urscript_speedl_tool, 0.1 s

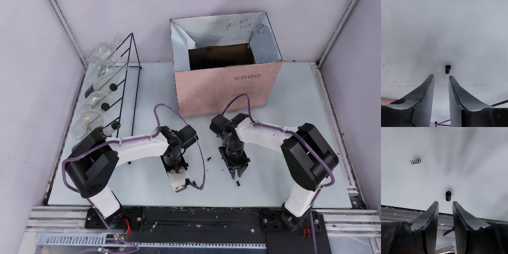R 141 917 340, 2 99 -13, 96 2 28, 19. L -100 922 409, -1 100 8, -92 2 -38, 19. Camera 954, -2 86 51, 100 3 0

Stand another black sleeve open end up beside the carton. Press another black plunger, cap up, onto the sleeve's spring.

speedl(in_tool([0.001, 0.001, 0.007, -0.03, -0.02, 0.01]), a=5) # right
rq_move(197) # right
speedl(in_tool([0.001, 0.007, 0.004, 0.00, 0.01, 0.03]), a=5) # left
rq_move(197) # left
